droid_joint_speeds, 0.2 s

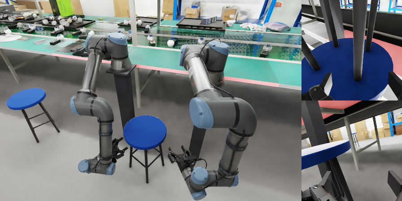R joints 108 -187 -76 -100 73 -168, -267 -169 402, 82 58 4, 57 -79 -21, 88. L joints -260 -217 -27 -151 140 -26, -299 183 349, 66 -66 37, 69 72 5, 88. Camera -962 -248 1304, 75 26 -61, 32 -95 -2

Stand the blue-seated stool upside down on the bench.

[-0.49, -0.56, 0.90, -0.82, -0.24, -0.32, 0.00, 0.00, 0.00, 0.00, 0.00, 0.00, 0.00, 0.00]
